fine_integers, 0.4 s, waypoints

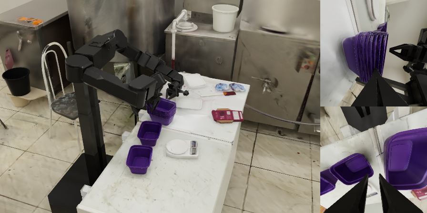R 337 2 153, -1 0 -100, 28 96 0, 25. L 367 168 121, -16 -92 -35, -7 -34 94, 0. Camera 934 -1451 1240, -29 77 -56, 93 36 0
33668,195,15262,-4462,-30986,29,2504,36694,16802,12072,19209,-1696,-1078,0

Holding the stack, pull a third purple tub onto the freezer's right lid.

34063,4009,15455,-2972,-31280,52,2596,36699,16803,12076,19210,-1693,-1075,0
